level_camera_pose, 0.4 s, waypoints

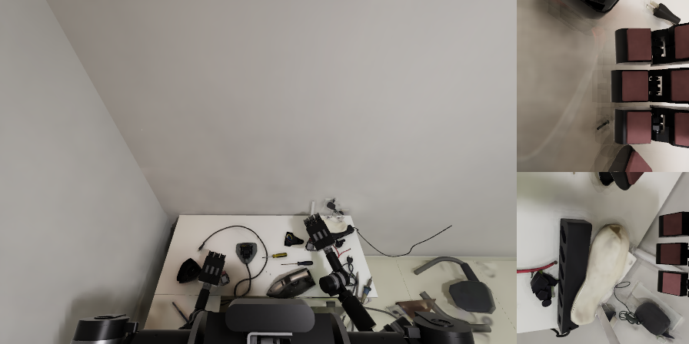R 295 1263 669, -71 57 42, 46 -7 88, 66, tips -27 91 162, -18 158 184, -23 181 160, -21 200 131. L -238 1393 521, 78 51 37, 50 -14 -85, 4, tips -17 -100 155, -32 -99 122, -39 -120 101, -38 -139 75. Camera 1410, -1 73 68, 100 2 0
R574816417429557542546493588066t500500500i500500500m500500500r500500500 L441848380578551537550486415004t500500500i500500500m500500500r500500500

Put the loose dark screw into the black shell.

R574816417429556542546493588065t499500500m501501501r501501501 L440849381579552532545485412000t501499499i509513488m508515487r508514488
